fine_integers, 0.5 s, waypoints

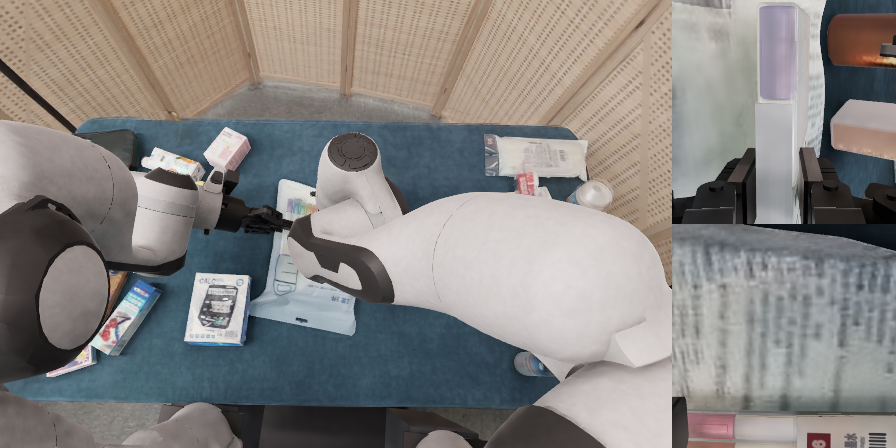R 458 23 93, 4 9 -100, -100 -4 -4, 85. L 450 126 80, 6 -86 -51, 3 -51 86, 16. Camera 172 -7 843, 36 3 -93, 10 -99 1
45760,2305,9331,-22065,21058,524,8494,44983,12585,7996,21019,699,482,1595

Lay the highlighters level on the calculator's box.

45164,235,14731,-22302,20796,593,8460,44565,12744,11596,20749,744,418,31
